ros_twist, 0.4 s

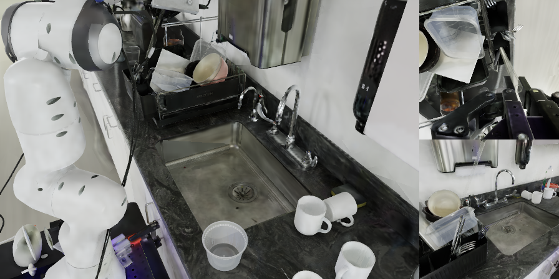R 388 511 445, -12 53 -84, -96 15 23, 9. Camera 34 -601 809, 36 72 -59, 90 -44 1

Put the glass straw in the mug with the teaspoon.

twist: {linear: {x: -0.001, y: 0.000, z: -0.001}, angular: {x: 0.00, y: 0.00, z: 0.01}}
gripper: {position: 0.000}
